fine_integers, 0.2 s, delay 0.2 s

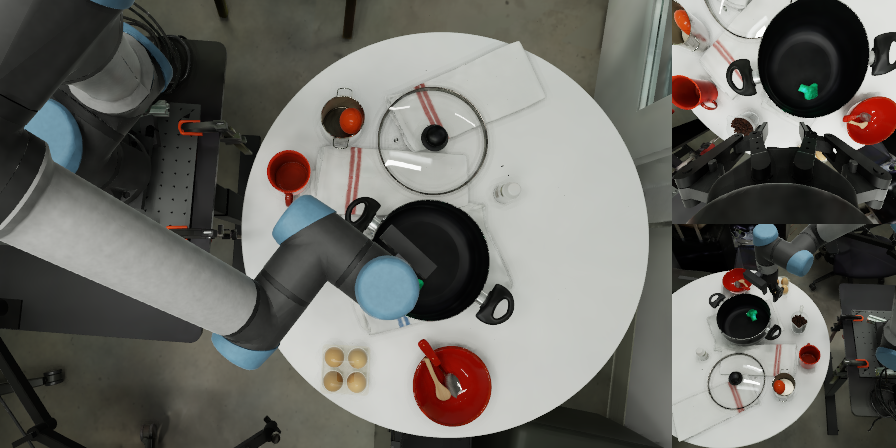R 501 -154 203, 0 0 -100, 80 -60 0, 50. Camera 438 -129 1058, -1 8 -100, 99 10 0
50136,-15437,20268,28116,13969,-23,5005

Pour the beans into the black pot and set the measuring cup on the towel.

49634,-15595,20664,28096,13980,-29,5028
